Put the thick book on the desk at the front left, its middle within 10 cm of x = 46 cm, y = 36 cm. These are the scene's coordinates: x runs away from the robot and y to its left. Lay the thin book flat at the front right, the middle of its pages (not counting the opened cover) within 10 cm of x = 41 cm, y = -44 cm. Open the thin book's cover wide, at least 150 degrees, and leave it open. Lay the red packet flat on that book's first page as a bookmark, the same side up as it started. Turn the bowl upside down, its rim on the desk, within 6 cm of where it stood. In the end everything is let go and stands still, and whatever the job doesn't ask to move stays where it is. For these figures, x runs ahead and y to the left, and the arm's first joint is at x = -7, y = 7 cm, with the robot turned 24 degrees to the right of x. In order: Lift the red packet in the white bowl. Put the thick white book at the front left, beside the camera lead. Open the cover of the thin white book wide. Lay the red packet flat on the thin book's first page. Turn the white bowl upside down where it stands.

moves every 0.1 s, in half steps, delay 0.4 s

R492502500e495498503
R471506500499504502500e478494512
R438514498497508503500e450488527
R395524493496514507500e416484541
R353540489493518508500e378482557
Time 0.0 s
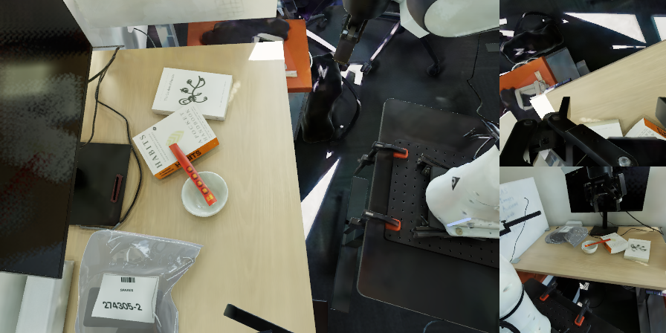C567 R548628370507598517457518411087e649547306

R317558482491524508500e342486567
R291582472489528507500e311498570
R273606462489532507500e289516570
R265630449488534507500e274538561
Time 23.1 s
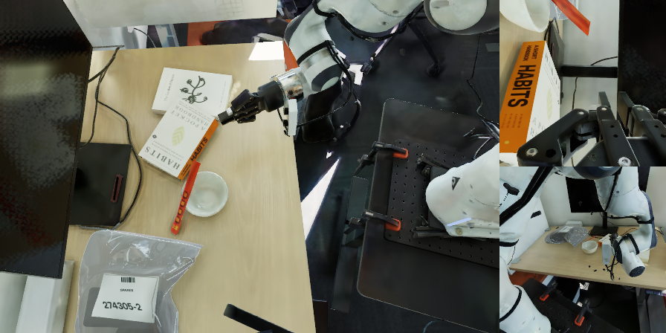C567 R481692364411510456491400497006e583579359

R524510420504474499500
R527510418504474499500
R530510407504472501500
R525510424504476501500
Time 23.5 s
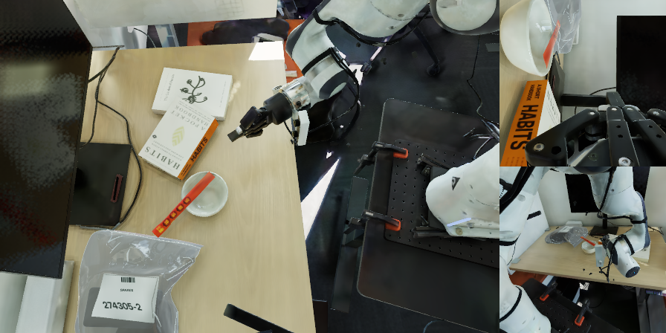C567 R487693350416510446491400496000e583577357

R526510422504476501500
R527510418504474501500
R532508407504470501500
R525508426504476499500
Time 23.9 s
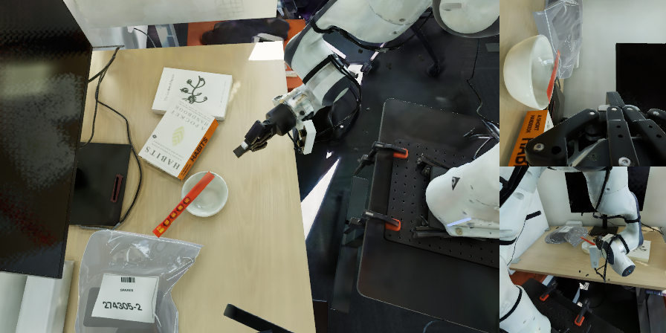C567 R491693339422509438492400495000e582576355

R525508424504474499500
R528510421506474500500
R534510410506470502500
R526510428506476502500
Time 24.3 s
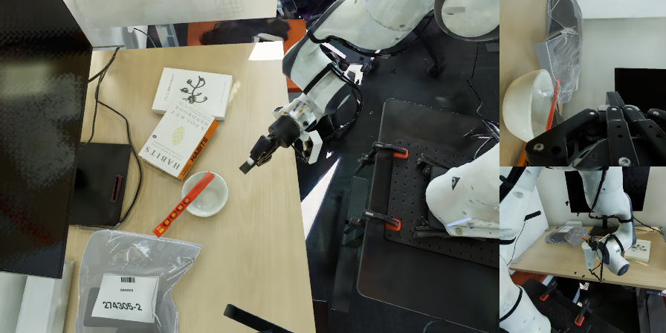C567 R495694326429509430493400495000e581575353

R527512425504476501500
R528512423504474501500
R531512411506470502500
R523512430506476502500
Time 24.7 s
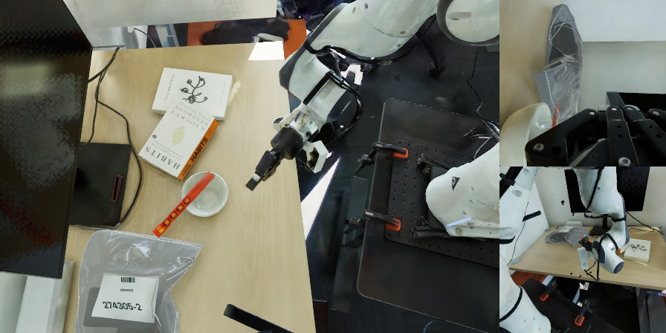C567 R499694315437509423493400494000e580575350

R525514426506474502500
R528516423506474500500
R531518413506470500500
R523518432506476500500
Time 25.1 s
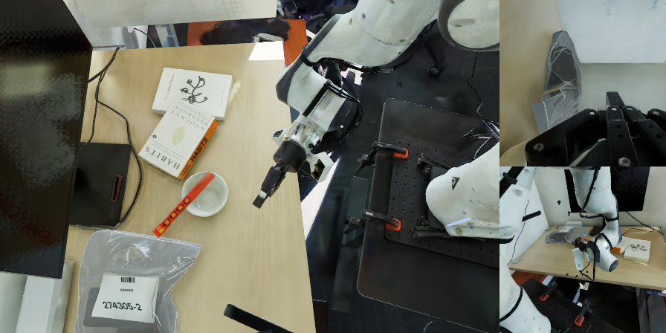C567 R503694304444508418494400494000e578575348

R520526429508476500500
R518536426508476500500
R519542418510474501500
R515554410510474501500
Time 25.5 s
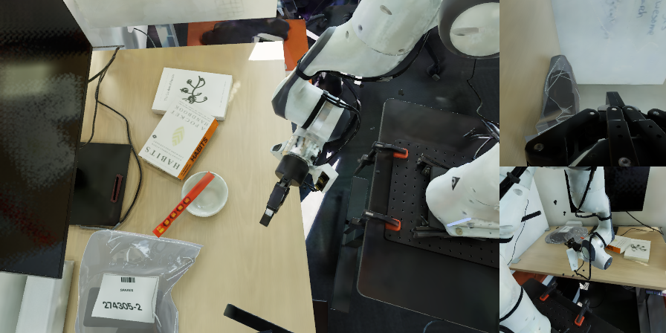C567 R507693293453507412495400494000e577575345

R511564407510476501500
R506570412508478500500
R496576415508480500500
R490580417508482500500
